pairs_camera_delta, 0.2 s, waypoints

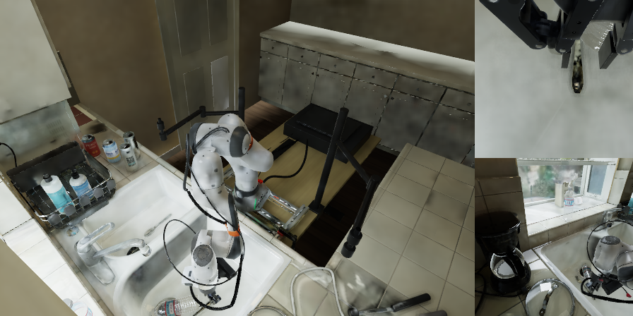R -117 578 1148, 0 75 66, -67 -49 56, 35. Camera 1001, 0 -75 -66

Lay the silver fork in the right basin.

position x=-1 y=-1 z=+0 grip=+1
